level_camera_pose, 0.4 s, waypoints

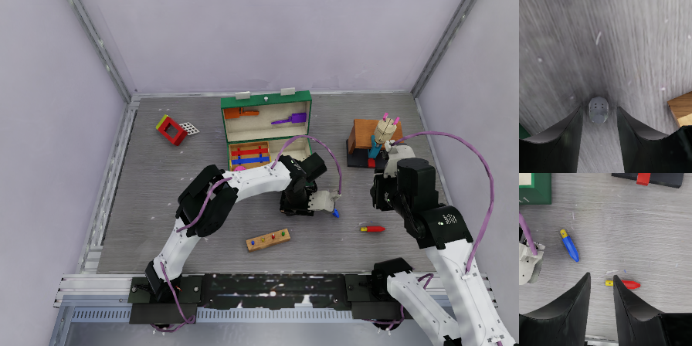R 289 740 368, -8 64 76, 100 0 10, 22. L 79 935 402, 24 97 -6, -22 0 -98, 32. Camera 955, -2 87 50, 100 2 0
R572685342492564576600500510022 L520734350524597494478500402032

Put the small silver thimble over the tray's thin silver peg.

R572685342492564576600500510021 L520734351525597495478500402027
